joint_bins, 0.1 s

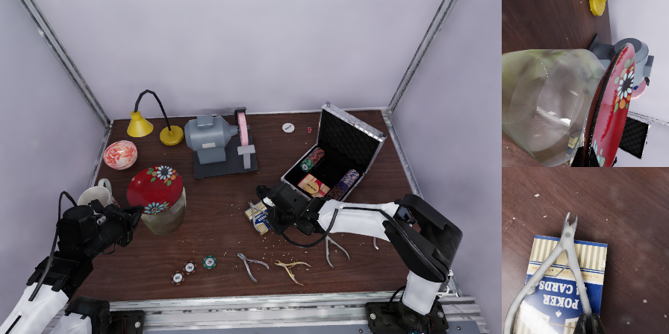R joints 51 108 62 -10 4 8, 292 -62 33, 40 37 -84, 67 -74 -1, 7. L joints -12 40 25 -14 12 -81, 263 308 166, 79 -38 -49, 43 -24 87, 4. Camera -90 -2 882, 56 0 -83, -3 -100 -2

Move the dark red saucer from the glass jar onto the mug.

128 127 130 123 128 128 0 129 128 134 119 129 128 0
